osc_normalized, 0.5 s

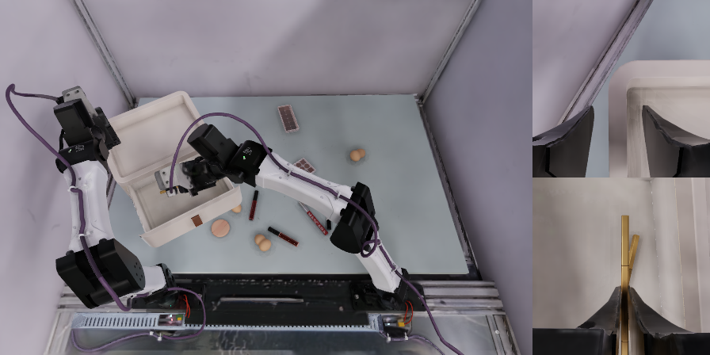R 238 235 232, 0 81 -59, 80 35 48, 6. L 355 475 271, 74 43 -51, 50 -86 0, 44. Camera -175 7 949, 51 3 -86, 1 -100 -2

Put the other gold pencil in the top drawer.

[-0.001, 0.113, -0.145, 0.000, 0.001, 0.004, 1.00, 0.000, 0.000, 0.000, 0.000, 0.000, 0.000, -0.04]
